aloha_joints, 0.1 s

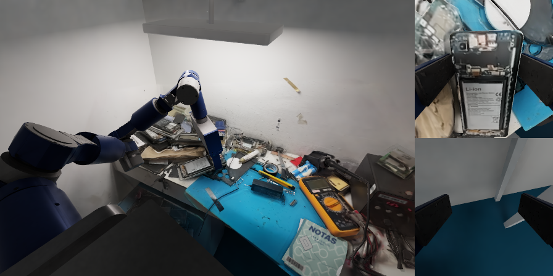R joints -103 78 102 -103 22 44 -13, 570 -401 -212, 75 -2 -66, 0 -100 3, 86. L joints -129 -59 121 -116 -53 113 -21, 507 370 33, 17 -14 -97, -48 -88 4, 78. Torso joints 369. Base. Head 41 38. Camera 101 37 526, 59 53 -61, 66 -75 -1
[-2.245, -1.025, 2.109, -2.026, -0.928, 1.977, -0.361, 0.91, -1.803, 1.354, 1.780, -1.800, 0.390, 0.766, -0.219, 1.00, 0.369, 0.000, 0.000, 0.000, 0.719, 0.659]

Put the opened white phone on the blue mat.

[-2.256, -1.027, 2.110, -2.025, -0.937, 1.990, -0.367, 0.43, -1.803, 1.354, 1.780, -1.800, 0.390, 0.766, -0.219, 1.00, 0.369, 0.000, 0.000, 0.000, 0.718, 0.659]
